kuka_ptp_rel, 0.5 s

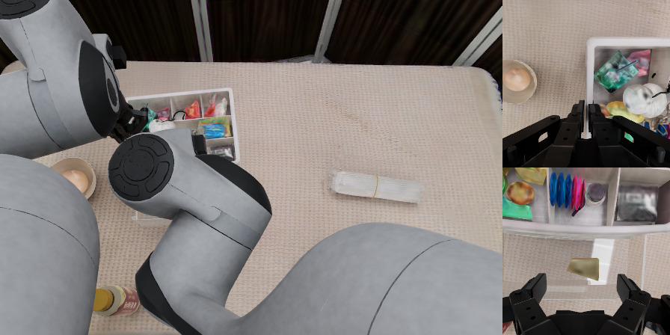R joints 61 -7 -13 -146 -17 144 6, 331 83 192, 17 -2 -98, 17 -98 5, 80. L joints 61 -28 -63 -142 -30 125 -34, 442 222 232, 1 0 -100, 14 -99 1, 5. Camera 147 -21 841, 36 1 -93, 2 -100 0

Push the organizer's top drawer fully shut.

R: PTP_REL {A1 -1.55, A2 -1.76, A3 11.47, A4 -7.96, A5 -18.51, A6 3.30, A7 25.17}
R: GRIP(79.7)
L: PTP_REL {A1 -0.03, A2 0.00, A3 0.00, A4 0.00, A5 0.00, A6 0.07, A7 -0.04}
L: GRIP(0.0)
